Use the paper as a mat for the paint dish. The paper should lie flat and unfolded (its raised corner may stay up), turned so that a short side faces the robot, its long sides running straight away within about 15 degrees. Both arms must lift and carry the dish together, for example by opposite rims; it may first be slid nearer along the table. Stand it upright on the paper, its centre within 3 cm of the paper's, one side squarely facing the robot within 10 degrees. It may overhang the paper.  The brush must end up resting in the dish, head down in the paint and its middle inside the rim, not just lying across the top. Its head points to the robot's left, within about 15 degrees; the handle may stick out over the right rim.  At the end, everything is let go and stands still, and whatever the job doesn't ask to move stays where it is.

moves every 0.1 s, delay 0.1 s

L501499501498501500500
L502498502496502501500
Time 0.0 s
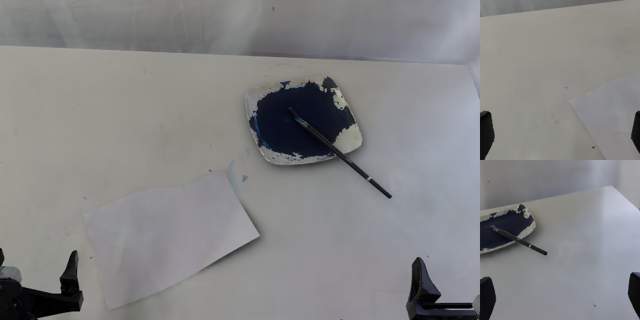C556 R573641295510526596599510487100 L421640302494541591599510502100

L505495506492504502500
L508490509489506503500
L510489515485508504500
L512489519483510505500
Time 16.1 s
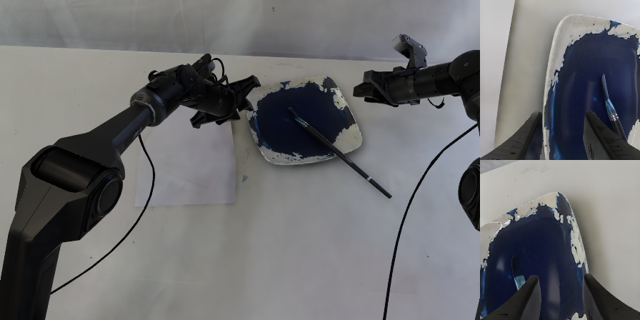C556 R563656397445569547582555515031 L498658390552575540575437520029

L502495505502499498500
R501497500 L501495504502499499500
R501497500 L501496503
R501497500 L501496503
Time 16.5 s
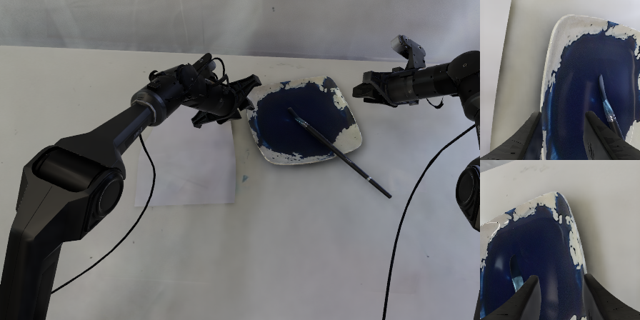C556 R563656397444569546582556515031 L499658391553575540575437520029

R501498500 L500497503
L500497502
L500498501
hold
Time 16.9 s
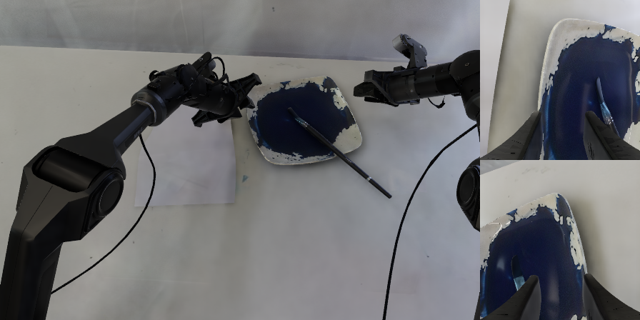C556 R563656397444569546581556515031 L499658392553574541574436520029

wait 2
R499508499 L503505500
R498516497 L505511500
R498526495 L507520500500501500500
R498530496 L507528499
R499519499 L505524498
R499516501 L502524498
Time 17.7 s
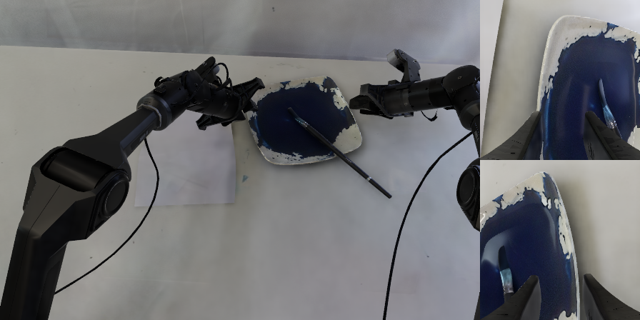C556 R562664394443569544580558515031 L501662392554573542573435519029

R498515502 L501524497
R498513501 L500521497
R494513500 L503519498
R491511498 L506516498
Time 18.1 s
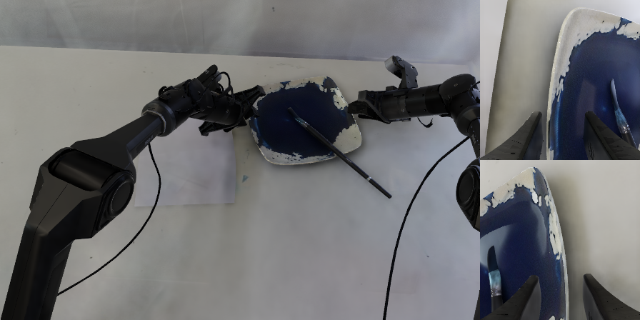C556 R562668395443568546581557515031 L502667392554573542573435519029

R490510499 L508513499
R489508498 L509509500
R489505499 L508507501
R490504499 L506506501
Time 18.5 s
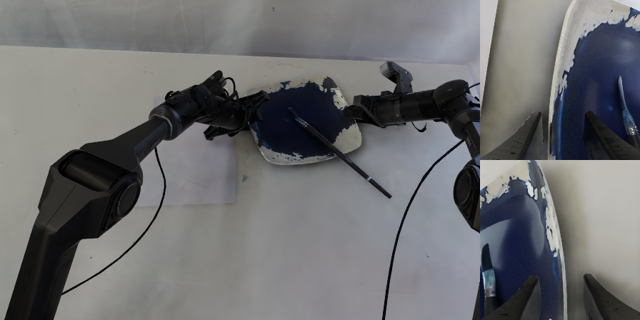C556 R560671394443569545581557515031 L505670392554573541573435520029

R493502500 L502506500
R496501499 L501506499
R497502499501500499493 L499505499500501501495
R498502499501500499493 L498505499500501501495
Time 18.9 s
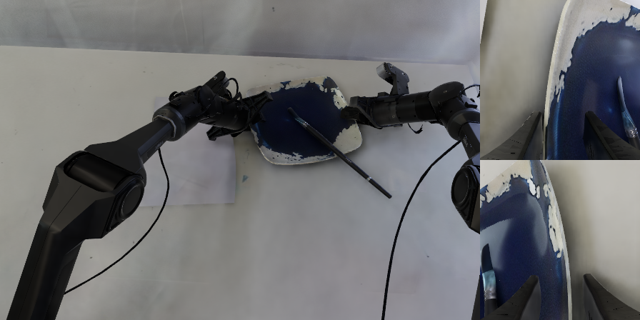C556 R559671394443568546581557515029 L506671392554573541573435520029

R499502499501499499486 L497506499500501501487
R500501500501499499489 L497505498500501501489
R499501500500499499488 L497504499500500500488
R498500500501499499491 L499502499500500500491
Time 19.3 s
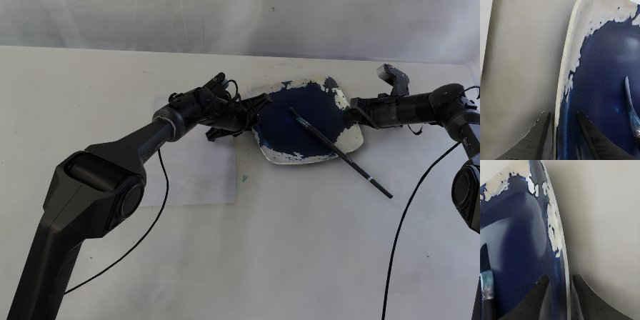C556 R560672394443568546581557514013 L505672392554574541574435519014

R498499500501499499493 L499501499500500500492
R496498500501499499494 L501500499500500500495
R496498500501499499495 L501500499500500500495
R496498500501499499495 L501500499500501500495
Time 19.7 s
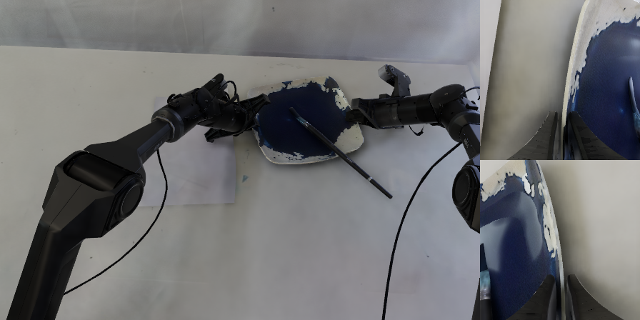C556 R560673394444568546581557514007 L505672392554574541574435520007

R496498500
R496498500
R496499499
R496499499
R496499499
R496499499
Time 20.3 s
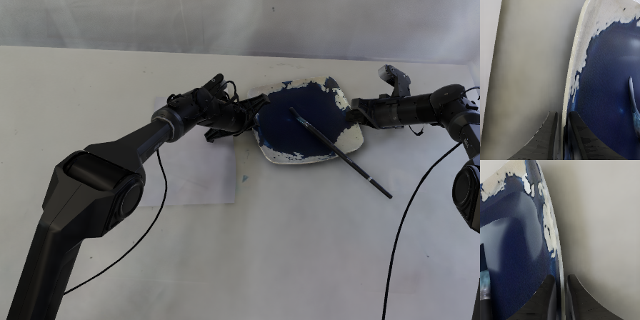C556 R560673394444568546581557514007 L505672392554574541574435520007

R496499499
R497499500
R497499500
R498499500
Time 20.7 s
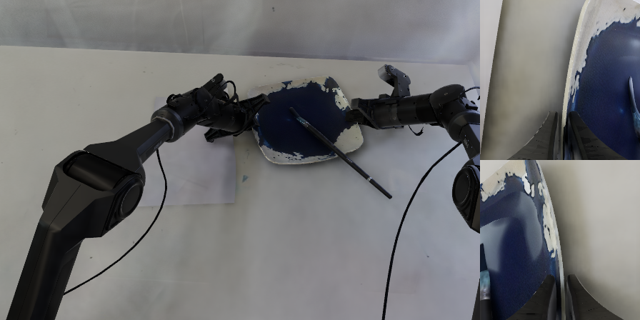C556 R560673394444568547581557514007 L504672392554574541574435520007

R498499500
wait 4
R498497500 L501497499
R498495500 L501495499
R497489499 L500489498
R496482499 L500483498
R493475498 L498475498
R490469497 L496469498
R485468495501501501493 L491467497
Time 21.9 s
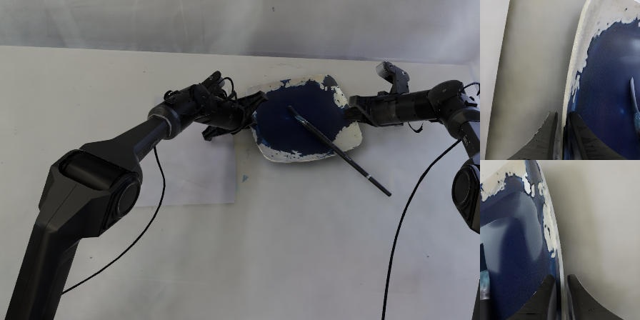C556 R559670394445569546582556514007 L503670392554574540574436521007

R480469493 L487469495502502500494
R473475490500501501493 L479475493
R467480489500502501493 L474480492501503500494
R463484487 L470483491501504500494
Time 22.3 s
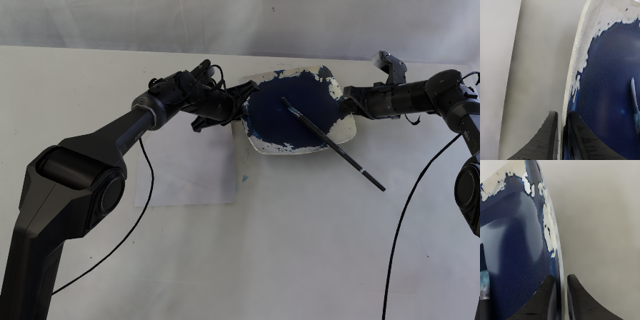C556 R553662392446569548582556513007 L497662391554574540574436520007

R462486486500503501493 L468485491501504500494
R460487486 L468487490502504499494
R460488486501502501493 L467488490502504499494
R460490487501502501493 L467489491502504499494
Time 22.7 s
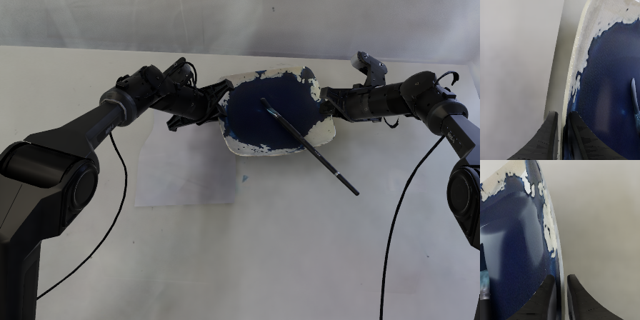C556 R541659388448570549583555510007 L485660389555575538575436518007

R460492486501503501493 L467490490502504499494
R460493486501503501493 L467491490502504499494
R460494486501503501493 L468492489502504499494
R460496487 L468494490502504499494
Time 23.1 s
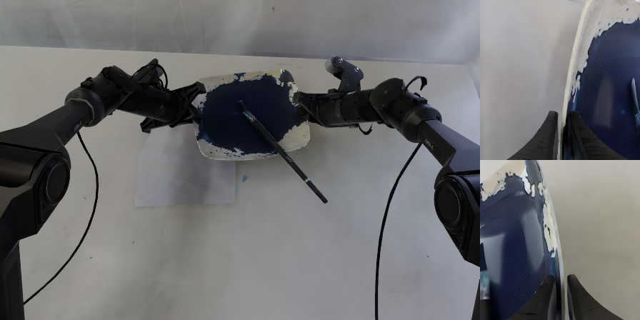C556 R527658384450570551583555507007 L472659387556574536575436516007

R460497487501503501493 L468495490502504499494
R461499486500503501493 L469496489502505499494
R461500486500503501493 L469497489501505499494
R461500486500503501493 L469498489501504498494
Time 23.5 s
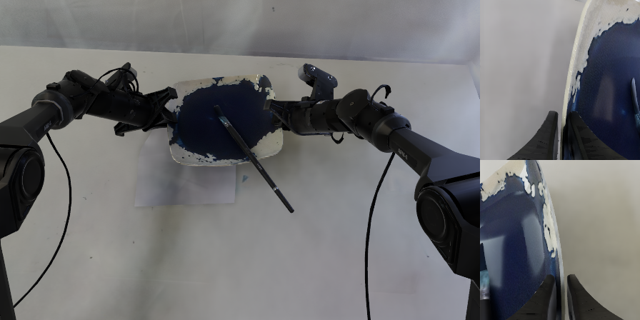C556 R514659380451570552584555505007 L459660384557574535575436513007

R462501486500503501493 L470499489502504498494
R474499490 L483497492502504498494
R477501492 L486498494502504498494
R480504493500502501493 L488500495501503498494
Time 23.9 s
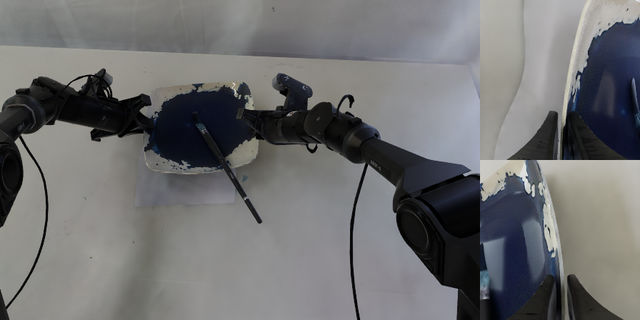C556 R503660376453570554584554504007 L447661382558574534575435511007

R483505494 L491501494501503498494
R485510494 L494506494500503498494
R489513495 L497509495500503498494
R491514496 L499510496500502498494
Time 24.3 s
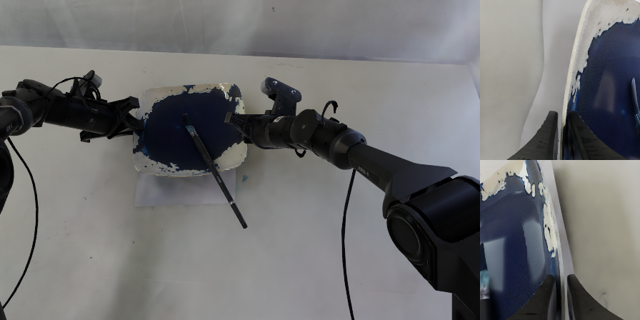C556 R498661375453569555584555503007 L442662381559573534576435509007

R494511497 L502507496500502498494
R496510499 L504506497
R498510500 L506506498
R498511500 L506507499
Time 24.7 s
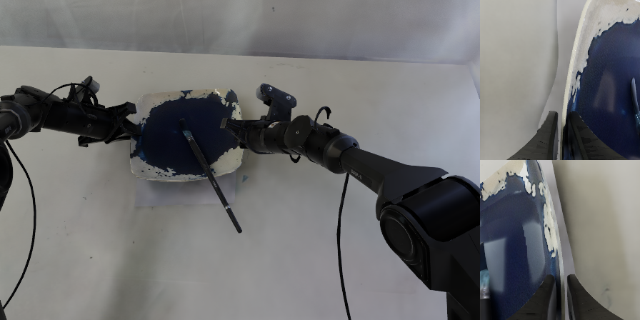C556 R496664374453569555584554503007 L441665380559573533575435509007

R498511500 L506506498
R499510499 L506506498
R499509500 L506505498
R499507500 L507503498
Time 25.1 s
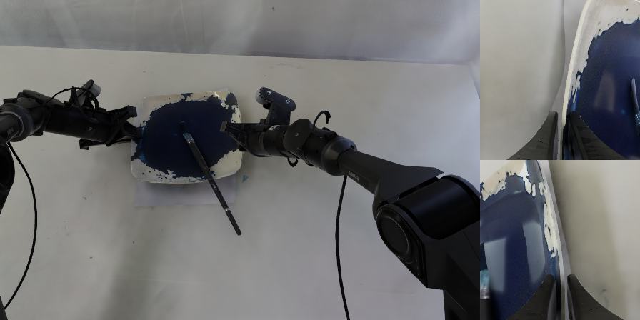C556 R496666374453569555584554503007 L441667380559573533575435509007

R499506500 L507501498
R499504500 L507500498
R499503500 L507499498
R499504500 L507499498
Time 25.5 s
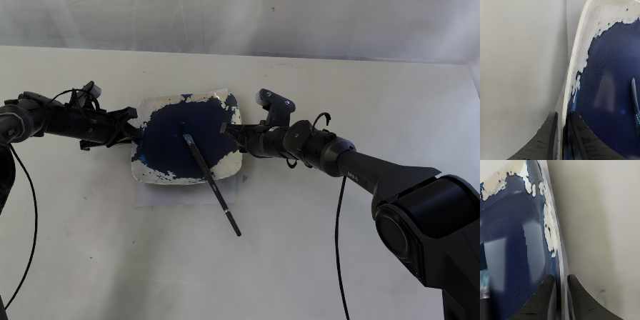C556 R496667374453569555584554503007 L440668380559573534575435509007

R499503500 L506499498
R499503500 L506499498
R500502500 L506498498
L505497499
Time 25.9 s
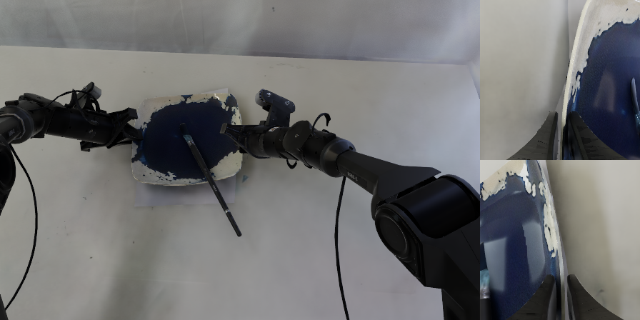C556 R496667374453569555584554503007 L441669380559573534575435509007

L505497499
L505497499
L505497499
L505498499
L505498499
L505497499
L505497499
R500503501 L505499499
R500505501 L504501499
R500508500 L505503499
R500510500 L505504498
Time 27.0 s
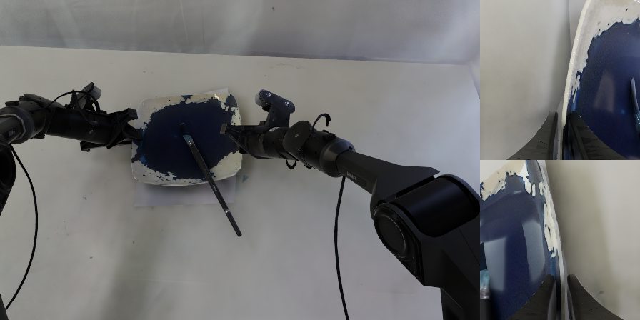C556 R496668374453569555584554503007 L440669380559573534575435509007

R501509500 L505504498
R500507499 L505502498
R501506499 L506501498
R501505499500501500514 L506500497499501498514
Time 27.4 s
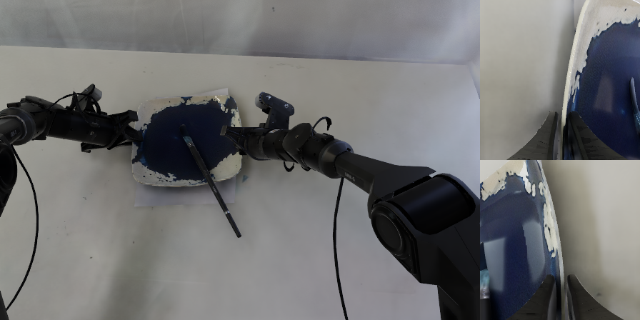C556 R496670374453569555583555503007 L440670381559573534576435508007

R501504499 L506500497499501498505
R502503499499501499516 L505499497498501498517
R504500500499502500506 L499499497497499498511
R505499501499503500507 L498500498497498498511
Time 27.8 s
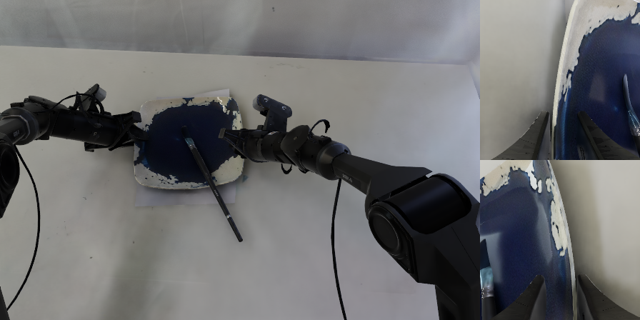C556 R495671374452569555584554504024 L443670380561572533575435505022

R506500502500503500505 L495500500
R506499502 L494501501
R506500502 L492501501
R506499502 L492501502
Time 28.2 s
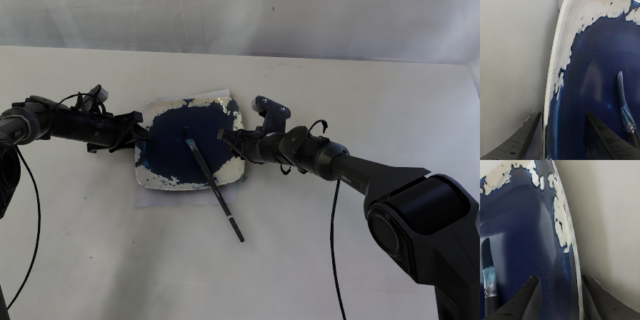C556 R494671373452569554584555503029 L444670379562572531574433506029

R505499503 L492501502
R505499503 L492501502
R504499503 L492501502
R504499503 L492501502
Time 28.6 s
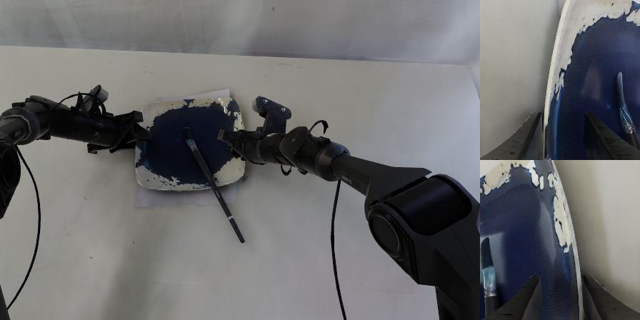C556 R494671373453569554584555503029 L444670379562572531574433507029

R503500503 L493501502
R502500502 L494501502
R502500502 L495501502
R502500501 L495501502
L496501502
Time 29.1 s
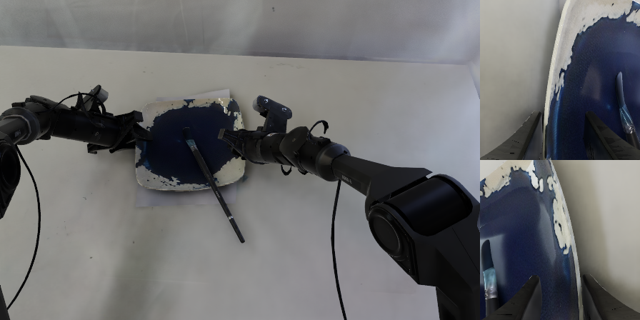C556 R495671373453569555584555502029 L444670379562572531574433507029

L496501501
L497501501
L498501501
hold
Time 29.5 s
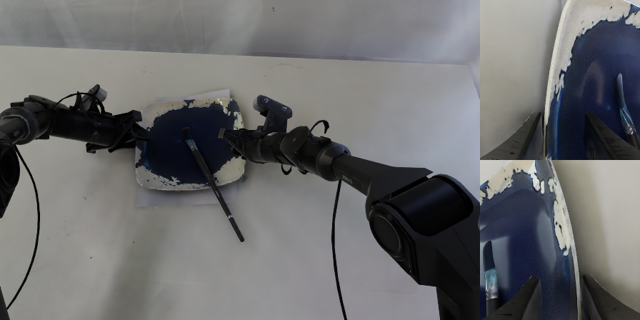C556 R495670373453569555584555503029 L443670380562572532574433507029

hold
hold
hold
R503500500 L496499499
R507499501 L492498499
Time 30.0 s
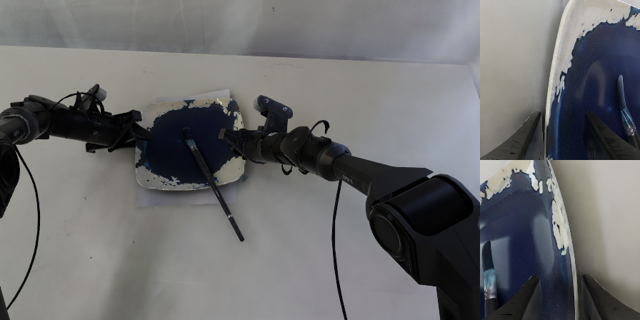C556 R495671373453569555584555503029 L443670380562572532574433507029

R516493501 L484490499
R523487501 L478483498
R522476500 L481471495500501500535
R518468499499498501500 L486463492499501501535
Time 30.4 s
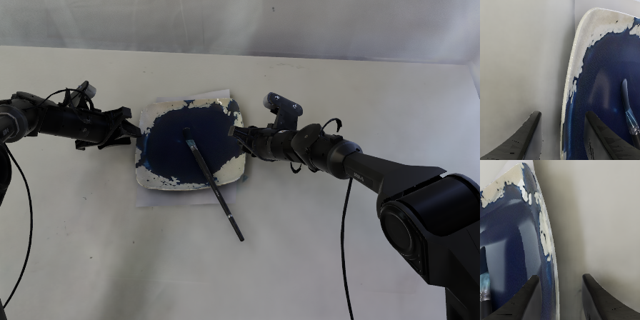C556 R501668374454569556584554502029 L437667381560573533575434508036

R501469488497493498510 L496465480497500506540
R487473478496489495510 L503471469494499510539
R476484469495486492506 L505481458493498514527
R470491463495484490500 L504490454493497517509
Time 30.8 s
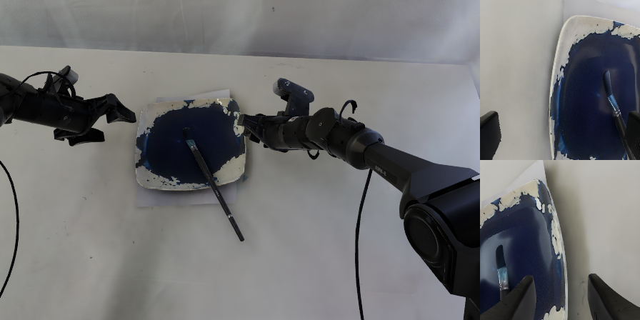C556 R503659371453571552585553505038 L433655375554577533580440510094

R473496467496486491500 L503495461495497515500
R477499468496486490500 L500495462498497515500
R480499468497487488500 L498494460500496516500
R483498471498488489500 L497495462500496515500
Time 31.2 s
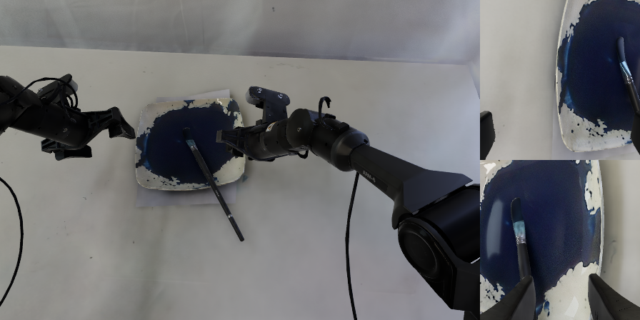C556 R495658361453578540588544517039 L433650362538587532589456514099

R486498471498489488500 L496494462502496515500
R488498471499488486500 L494493461504497515500
R490498474499490487500 L494494463505498514500
R493498475501490485500 L493494462507498515500
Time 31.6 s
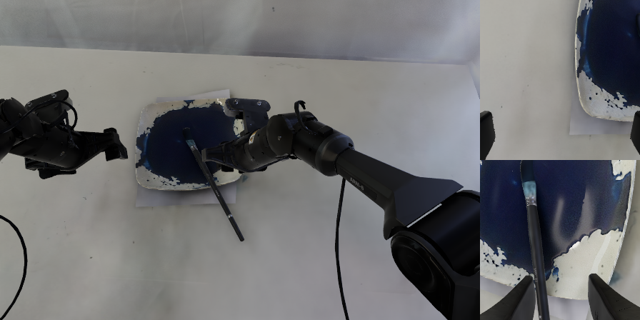C556 R491658352459585533590533527039 L431647349521591536594471516099

R495498476501491484500 L493493461509499515500
R496497480502493486500 L494495466509499513500
R498497481503494485500 L494495466511501512500
R500497484505494484500 L495496467512501510500
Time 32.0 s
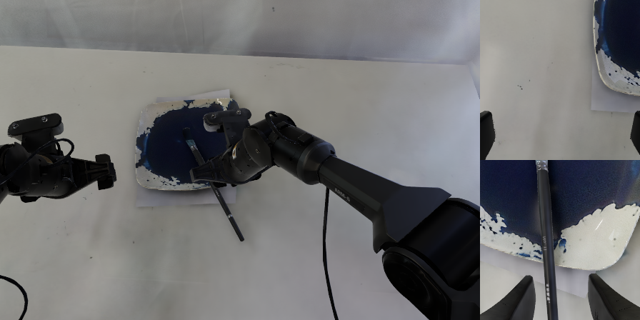C556 R489658345470591529591518537039 L429643337507589546598484515099

R501497487505495485500 L496497471512502509500
R502497490506496487500 L498499475511503507500
R502497493506498489500 L500501479510504506500
R502497495506498490500 L501502482509504504500
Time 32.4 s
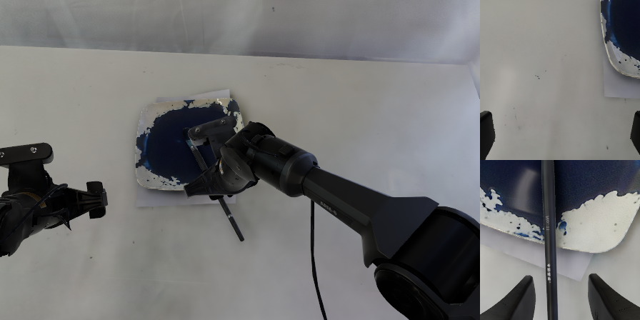C556 R489658341482593532590502543039 L427641327500582558599492512099

R502497496505499491500 L501502485508503503500
R502498496504499492500 L502502488507503503500
R501498498503500494500 L502502492505502502500
R501498498505500493500 L502502493504503502500
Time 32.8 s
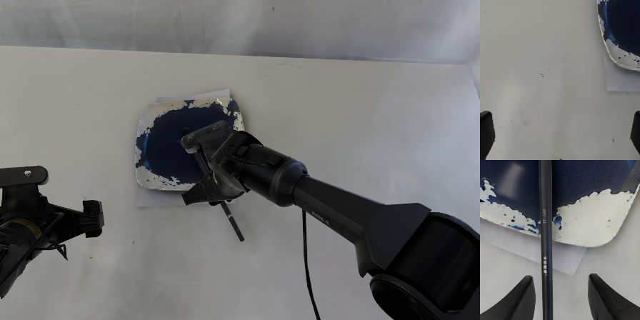C556 R490658339490593536589492546039 L426641322499576565599494508099

R501498499507500492500 L502503492504503501500
R501499498509499490500 L503503491504503501500
R501500498508500490500 L503504492504503501500
R503501498508500491500 L502504495502502501500
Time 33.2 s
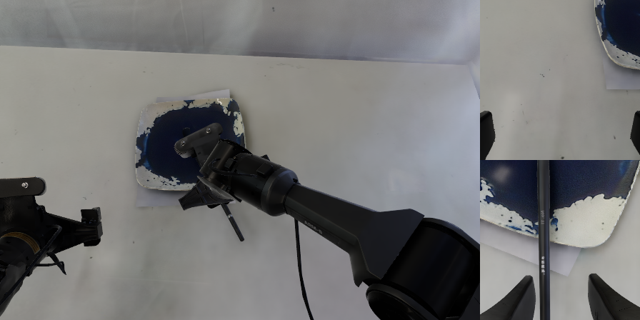C556 R490656339496590543587482546039 L426641320499573569600495506099

R504503498507500491500 L502503497
R503505499505501493500 L502503499
R503505499502501495500 L503503499
R503506499501501496500 L502503499
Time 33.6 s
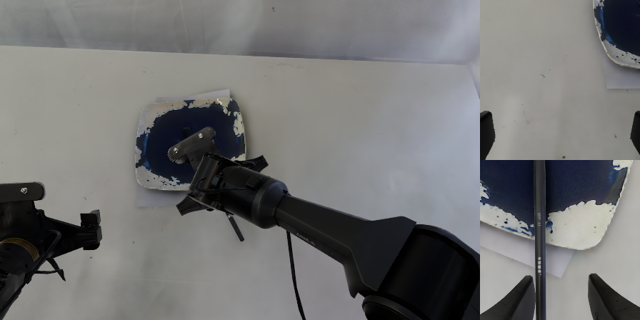C556 R490656338501587549585474545039 L426641319499572570600496506099

R503506499500501497500 L502504499
R502506499500501497500 L502503499
R502506498500501497500 L501502499
R502505498
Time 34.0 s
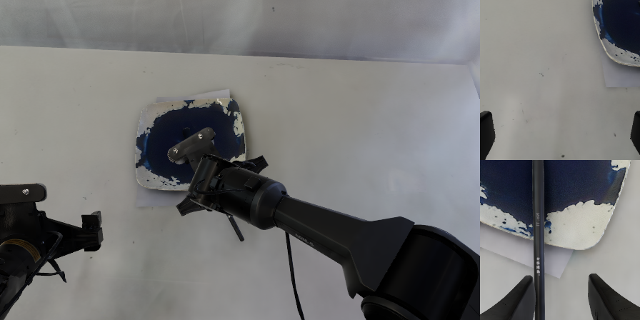C556 R490656339502587549585473545039 L427642319500572570600496505099

R501503499
hold
hold
hold
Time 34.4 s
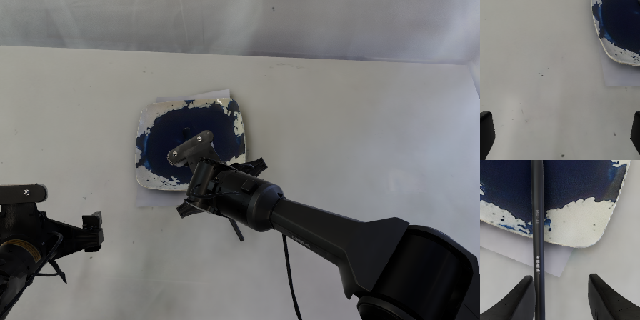C556 R490657338504587549585471545039 L427642319500572570600496505099

hold
hold
R499507498
R498514497
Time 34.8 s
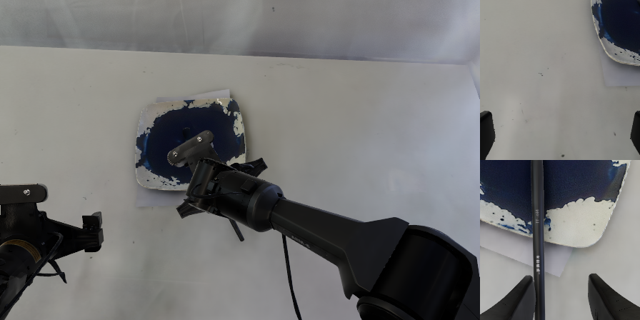C556 R490657338504587549585471544039 L427642319500572570600496504099

R497521496
R495523496
R494521497
R494516498
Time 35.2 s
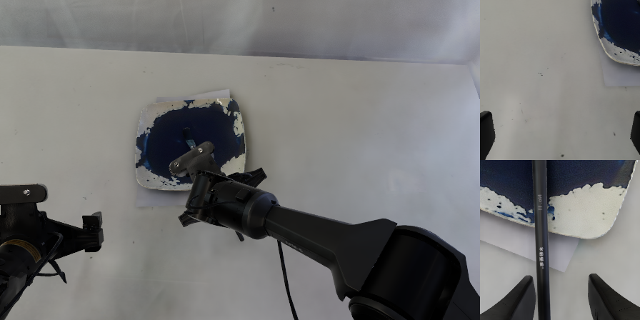C556 R490664336506587549585470544039 L427642319500572570600496504099

R495513500
R495511500
R496510501
R497509500
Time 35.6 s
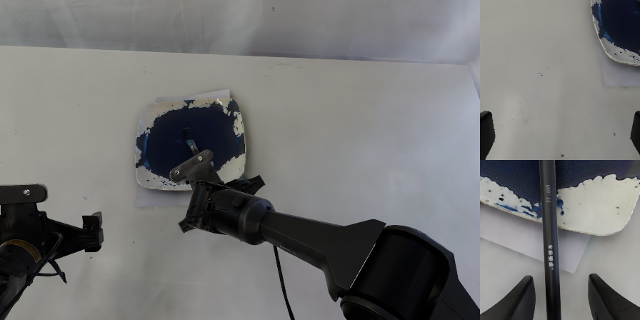C556 R490668336506587549585470544039 L427642319500572570600496504099

R497509500
R497508501
R496507501
R497504500500499502493
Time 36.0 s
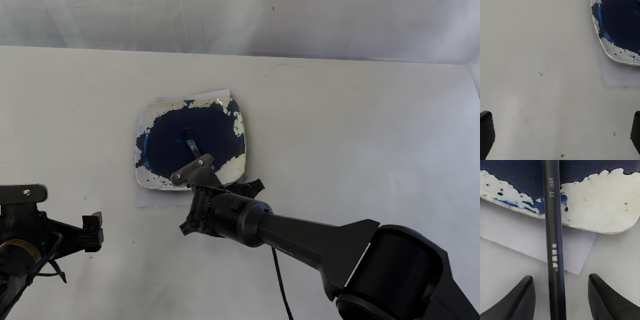C556 R490671336506587549585470544039 L427642319500572570600496504099

R497502500500499502493
R497501500500499501486
R497499501500499501486
R497499501500499501486
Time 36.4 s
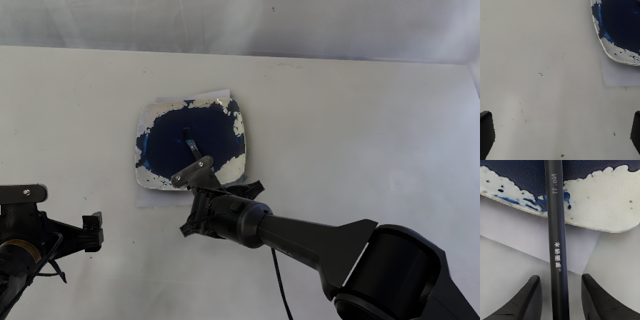C556 R490672336506587549585470544025 L427642319500572570600496504099

R497499501500499501487
R497499501500499502489
R497499501500500502492
R498499501500500501494
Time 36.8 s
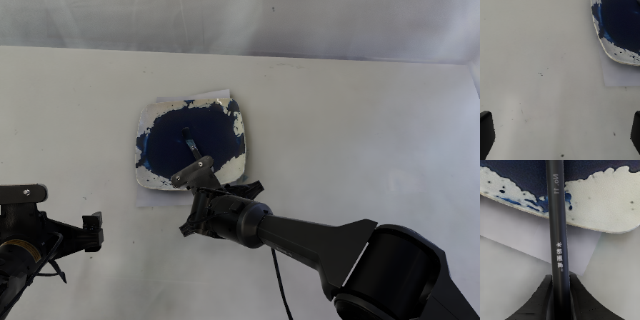C556 R489672336505587549585470544008 L427642319500572570600496504099

R499499500500500500494
R499499500500500500495
hold
hold
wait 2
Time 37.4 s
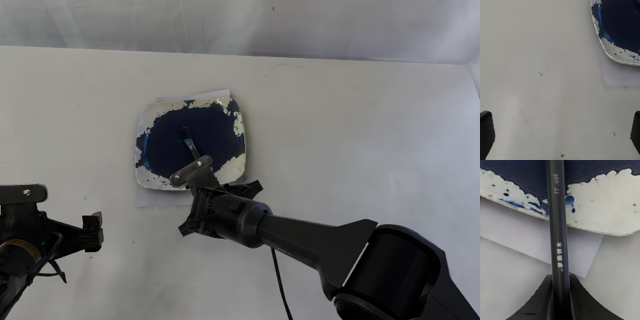C556 R489672336504587549585471545008 L427642319500572570600496504099

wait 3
R501497500
R501494500
R504488503500497500493
R507483506500494500493
R515482513500488501493
R522485519501483501493
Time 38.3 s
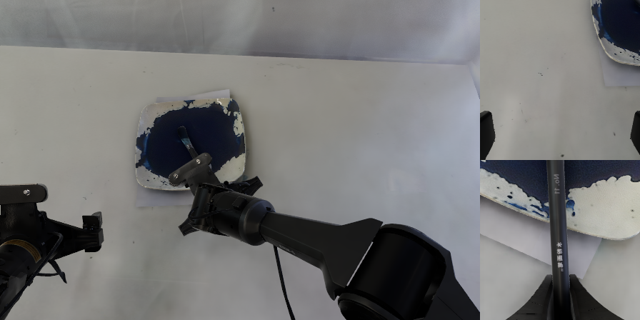C556 R490669337502587548582471549008 L427642319500572570600496504099

R525490524501478501493
R523493527501476501493
R520494528501475501493
R518494529501475502493
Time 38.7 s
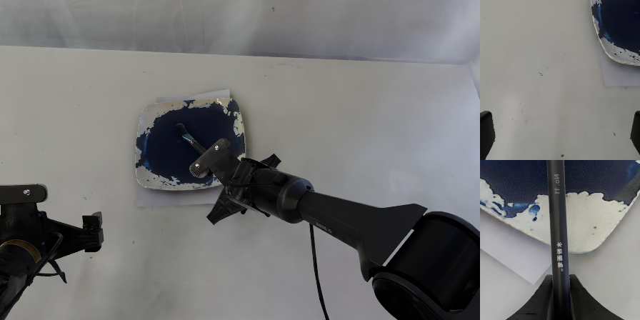C556 R499667344492588546569472566008 L427642319500572570600496504099

R515494529501474502493
R513494530501474502493
R509493532502475502493
R507495534502475502493
